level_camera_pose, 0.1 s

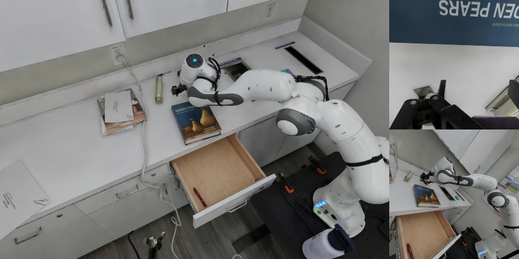R -58 900 913, -17 91 39, -92 -1 -38, 79. Camera 983, 0 80 59, 100 0 0
R486725478483591539408499462079

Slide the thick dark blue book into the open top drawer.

R485725480481589542409500459079
